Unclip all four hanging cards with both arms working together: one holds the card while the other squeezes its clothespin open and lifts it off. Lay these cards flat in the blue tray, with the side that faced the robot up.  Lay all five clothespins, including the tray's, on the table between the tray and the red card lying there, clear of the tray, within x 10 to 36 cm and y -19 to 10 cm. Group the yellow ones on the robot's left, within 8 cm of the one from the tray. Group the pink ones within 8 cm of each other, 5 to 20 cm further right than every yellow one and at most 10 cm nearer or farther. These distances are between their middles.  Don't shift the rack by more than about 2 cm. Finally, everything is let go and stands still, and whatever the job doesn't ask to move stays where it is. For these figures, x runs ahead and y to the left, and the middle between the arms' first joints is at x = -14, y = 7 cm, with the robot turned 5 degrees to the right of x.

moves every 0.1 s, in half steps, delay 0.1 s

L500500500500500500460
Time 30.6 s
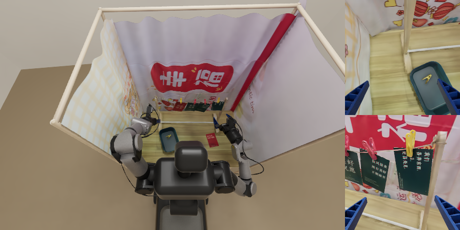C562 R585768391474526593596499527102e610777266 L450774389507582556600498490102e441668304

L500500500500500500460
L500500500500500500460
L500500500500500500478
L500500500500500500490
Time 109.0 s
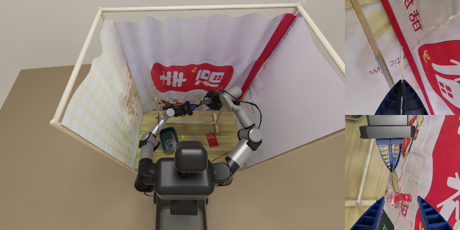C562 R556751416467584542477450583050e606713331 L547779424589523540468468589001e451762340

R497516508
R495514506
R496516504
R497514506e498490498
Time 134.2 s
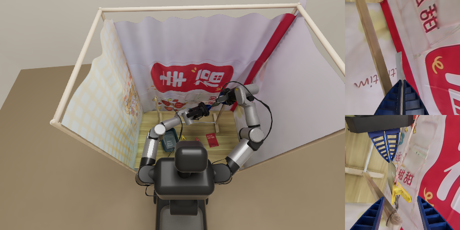C562 R586748418477589539469455584050e605708330 L574777421576537554452476584002e469738345

R496516504e500488496
R506512505
R499512506
R497514506
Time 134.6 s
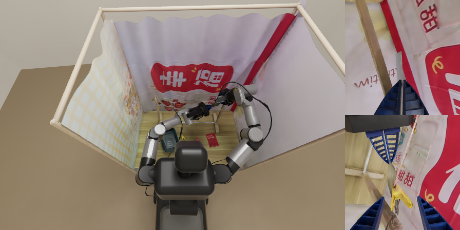C562 R585750419477589539469455584050e605707329 L574777421576537554452476584002e469738345

R498512502
R500506500500498500460
R500504500500498500460e500490496
R502502500500500500465e500490496
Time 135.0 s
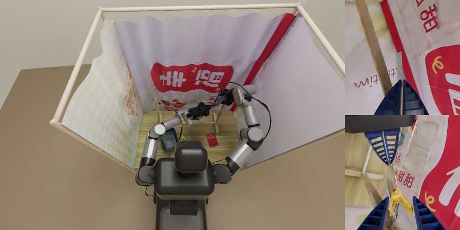C562 R584752420476589539469455584027e605708330 L574777421576537554452476584002e469738345

R508500501500502498482
R504500502500500500485
R498502500500500500485
R500502500500500500485
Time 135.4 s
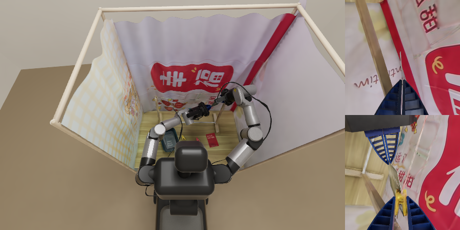C562 R584752420476589539469455584016e605707329 L574777421576537554452476584001e469738345

hold
hold
hold
hold
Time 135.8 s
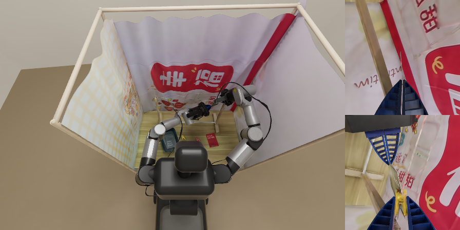C562 R584752420476589538469455584016e605707329 L574777421576537554452476584001e469738345

hold
R500494500498514502490
R502490498496530504490
R502474498498520502490
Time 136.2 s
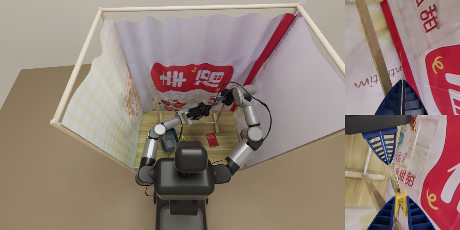C562 R585752420478589539476456587016e604706329 L574777421576537554452476584001e469738345

R502460498500508500490
R500450498
R500446498
R500466500e482476500
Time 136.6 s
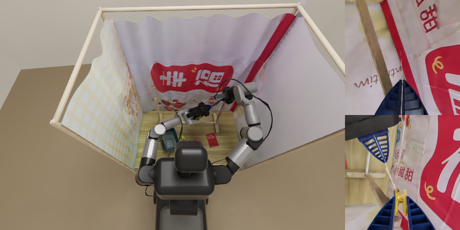C562 R585744419480589540483457588016e603703329 L574777421576537554452476584001e469738345

R498488500e494484497
R504500500
hold
hold
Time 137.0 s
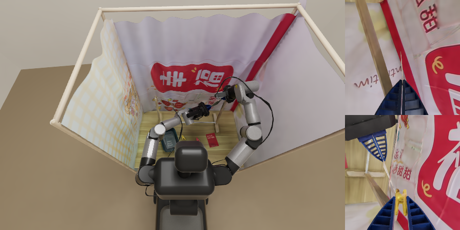C562 R585741419481589541483456588016e601700329 L574777421576537554452476584001e469738345

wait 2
R506504471
R513506441
R522508430
R514514433502494498490
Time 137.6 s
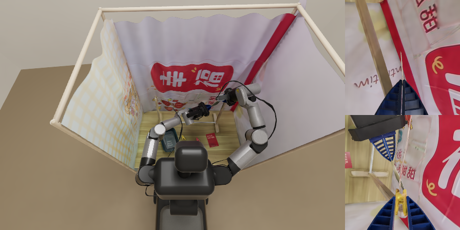C562 R587741411480589540483456588016e608700322 L574777421576537554452476584001e469738345

R508520433502492496490
R505520445502494498490
R498526450504490498490
R493536444504486496490
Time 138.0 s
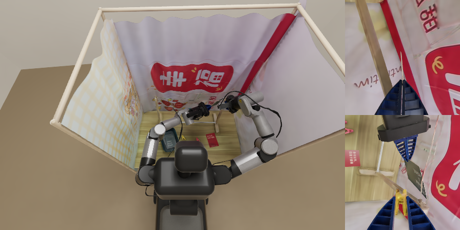C562 R588745399480589541478455586016e618701310 L574777421576537554452476584001e469738345

R494528458502490496490
R487534465503486494490
R477548462507480493490
R485542467503486494490
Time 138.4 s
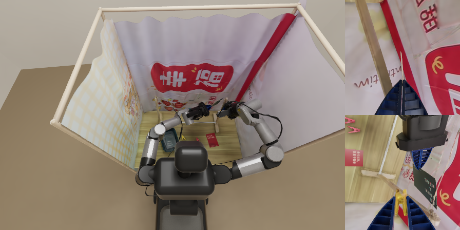C562 R585751391478588543467452581016e622702302 L574777421576537554452476584001e469738345

R482544473503484494490
R470552478507478491490
R472556476503480492490
R470554478503478494490
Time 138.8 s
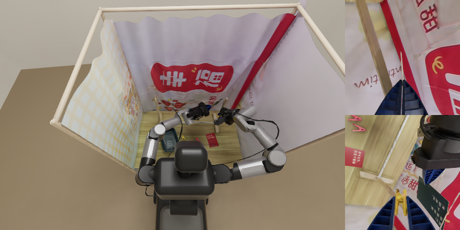C562 R579761386476587543454451574016e625703296 L574777421576537554452476584001e469738345

R468558479507476491490
R470556476505478492490
R466556477505478494490
R464558479507476491490
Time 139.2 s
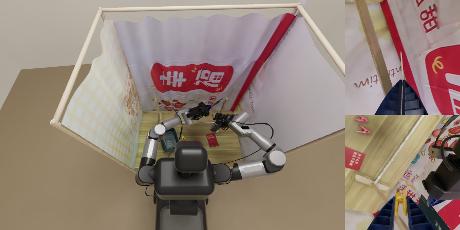C562 R572771383474586544440450562016e625704295 L574777421576537554452476584001e469738345

R468558475503478492490
R466556477503478494490
R464560477505476492490
R464556475505478492490
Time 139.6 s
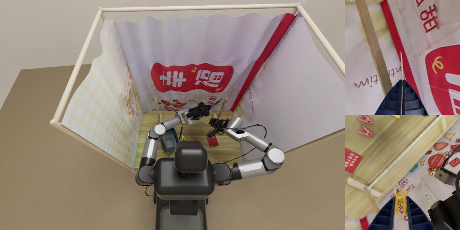C562 R565782380472585544427451548016e626706297 L574777421576537554452476584001e469738345

R462556475505478494490
R462560475505476494490
R466558473503478494490
R464556475503478494490
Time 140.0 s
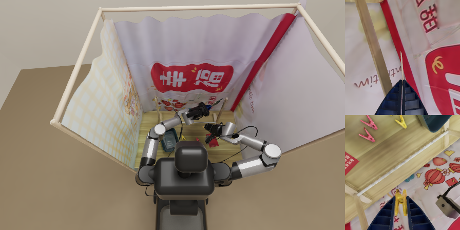C562 R558793376469584544418453532016e625709301 L574777421576537554452476584001e469738345

R462560475505476494490
R464556475503478494490
R464558473503478494490
R462558475505476494490
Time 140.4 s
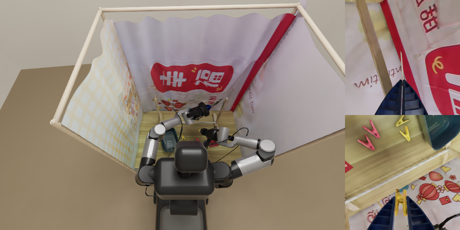C562 R551804372466584543411457515016e624713308 L574777421576537554452476584001e469738345

R463556471503478494490
R464556475503478494490
R462560475505476492490
R468556479505480492490e490556523
